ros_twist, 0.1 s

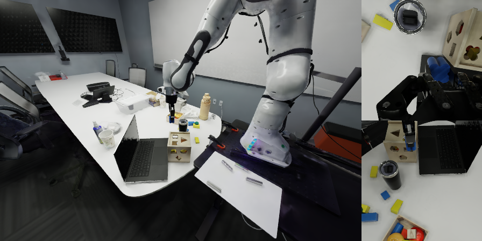R 492 139 219, -1 1 -100, -78 62 1, 36. Camera 5 608 628, 55 -64 -54, -75 -66 2

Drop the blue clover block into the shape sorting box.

twist: {linear: {x: -0.062, y: 0.032, z: 0.004}, angular: {x: 0.01, y: 0.03, z: -0.10}}
gripper: {position: 0.000}
